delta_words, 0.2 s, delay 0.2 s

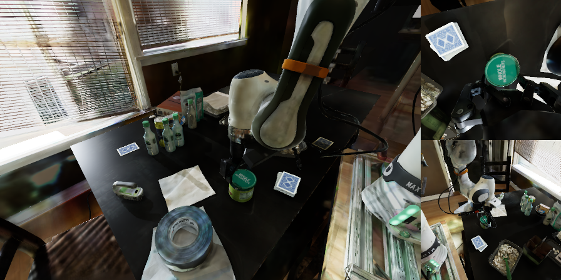R 89 460 418, 1 100 -1, -83 1 -56, 87. Camera 523, -1 59 81, 100 3 0

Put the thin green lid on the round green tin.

R right 2 down 1 near 1 tipaway 0 close 40
